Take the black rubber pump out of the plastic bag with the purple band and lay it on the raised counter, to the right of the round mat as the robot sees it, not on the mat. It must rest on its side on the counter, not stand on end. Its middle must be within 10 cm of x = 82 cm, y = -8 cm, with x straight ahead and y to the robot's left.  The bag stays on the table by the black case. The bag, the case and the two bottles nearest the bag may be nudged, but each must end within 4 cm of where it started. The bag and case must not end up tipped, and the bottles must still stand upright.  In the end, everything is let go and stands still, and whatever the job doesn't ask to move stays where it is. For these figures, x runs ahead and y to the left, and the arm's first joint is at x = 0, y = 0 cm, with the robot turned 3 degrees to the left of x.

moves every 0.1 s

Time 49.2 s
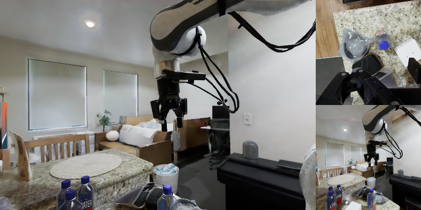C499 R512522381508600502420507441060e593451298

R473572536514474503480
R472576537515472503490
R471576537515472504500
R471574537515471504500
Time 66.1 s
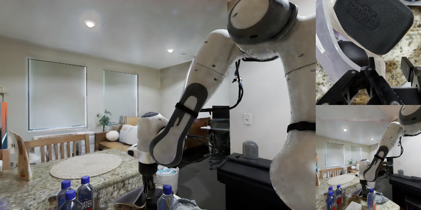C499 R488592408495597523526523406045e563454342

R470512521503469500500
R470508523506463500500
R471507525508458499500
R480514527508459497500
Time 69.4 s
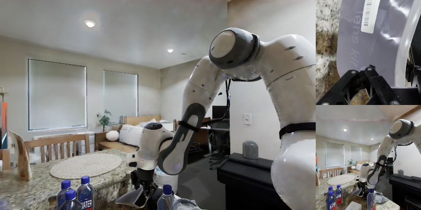C499 R480601423482594528579531447045e561464360

R496513502
R496512501
R497511501
R497510500
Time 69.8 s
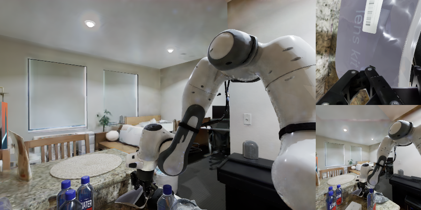C499 R479602424482594528579531447045e561465361

R497509500
R498509500
R498509500
R498508500
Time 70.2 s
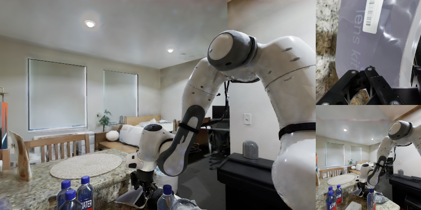C499 R479602424481594528579531447045e560465361

R498508499
R499507498
R500507498
R501506498
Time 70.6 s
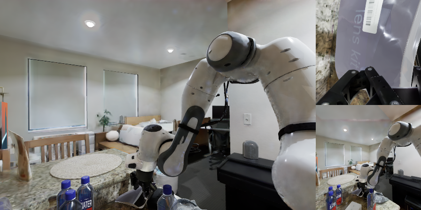C499 R479603424481594528578532446044e560466362

R501506497
R501506497
R501506497
R501506497
R501506497
R501506497
R501506497
R501506497
R501506497499500499460
R501506497499500499460
R501506497499500499460
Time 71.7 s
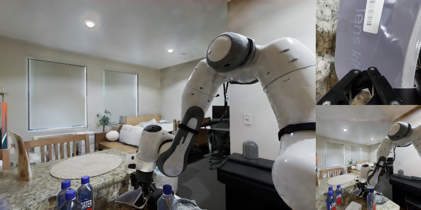C499 R478603424481594528578532446039e560466362

R502505497499500499461
R502505497499500499461
R502504497499500499461
R502504497
R502504497
R502504497
R502504497
R502504497
R502504497
R502504497
R502504497
R502504497
R502499498501503501490
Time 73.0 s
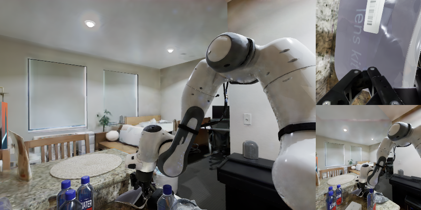C499 R478603424481594528578532446039e560466362

R502494499504506503490
R503489498505510501490
R504483496506514498490
R506477494506515494490
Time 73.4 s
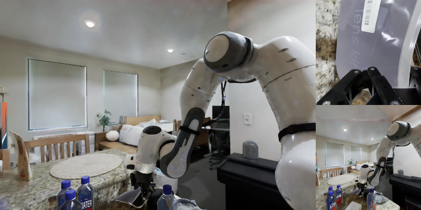C499 R478603424482593533572535441038e557465360

R507471492506516491490
R510464490506513490490
R512459488506512490490
R517456483504508491490
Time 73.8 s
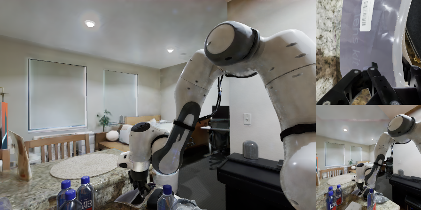C499 R478599423492592537568532434038e555463355

R522455477501506491490
R532454473500502491490
R539453471499498490490
R539446477500493492490
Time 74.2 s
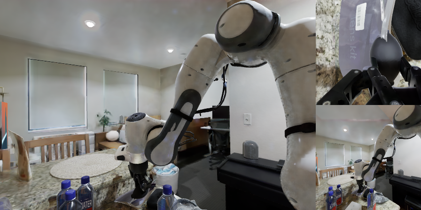C499 R480589418499593537567528431038e558457346

R537439483500489493490
R526435500502489495490
R517435513503491496490
R503444531504491497490
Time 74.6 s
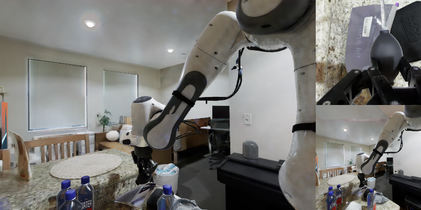C499 R484572419497592538574528438038e564452334

R493454545503490497490
R483470559503489498490
R476484569502488498490
R471496575501488499490
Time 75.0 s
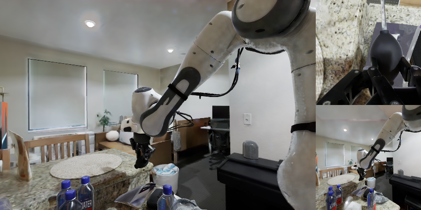C499 R480562435493590542579531447038e563453338

R468501578501487499490
R467501577502487500490
R466499575502487500490
R468498567502488500490
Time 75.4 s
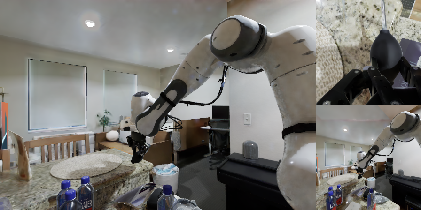C499 R473564454489590543584531455038e559460353

R471498561502489500490
R476502550502491500490
R481505542502492500490
R487508530501494499490
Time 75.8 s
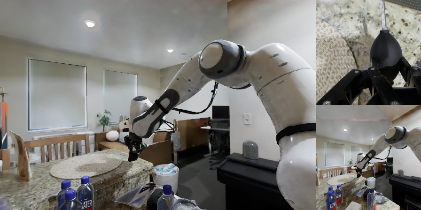C499 R465568470484589543587533464038e555471365

R491510521501496499490
R494510513501497499490
R496509507
R496505504
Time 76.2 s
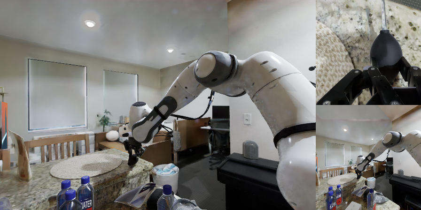C499 R464575473484589543588532465038e553476370

R497501503
R498498503
R498497503
R498497503
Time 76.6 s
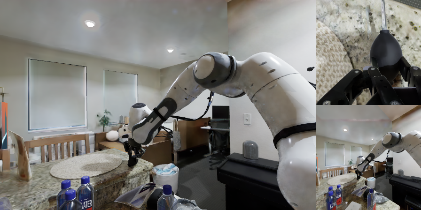C499 R464576473485589543589532466037e552476370

R498497503
R498497503
R498498502
R498498502
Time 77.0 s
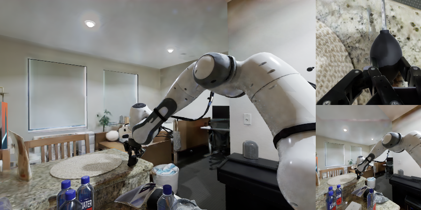C499 R463575474484589544588533466037e552476370

R499498501
R499498500
hold
hold
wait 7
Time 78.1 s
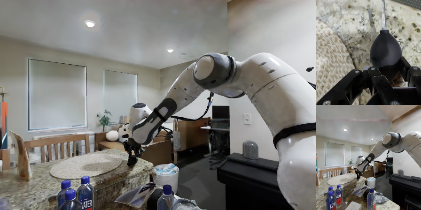C499 R463575474483588544588533467037e552477371

R500499499500500500540
R500499499500500500540
R501496497500500500540
R502492496500500500540
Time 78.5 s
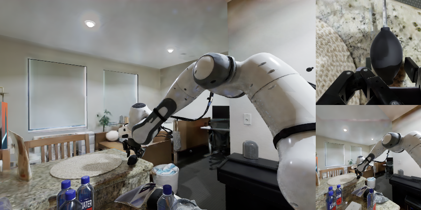C499 R463575474483588544588533467059e552476370

R506478489500500500533
R509464483500500500523
R513452475499500500515
R518446467498500499505
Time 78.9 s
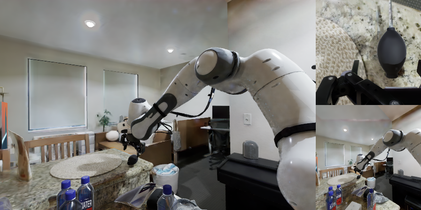C499 R461568473481587545588536468087e553474368

R523454467498500498500
R524464469498500497500
R522481475498501496500
R519494481497501496500
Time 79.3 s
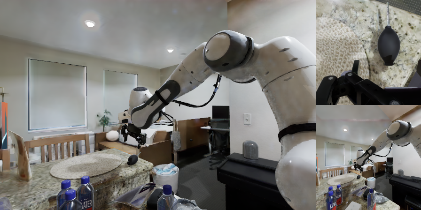C499 R463555468481587546587537468087e557466360

R516501486497501497500
R513503489497501498500
R512502490497500498500
R511501491497500498500
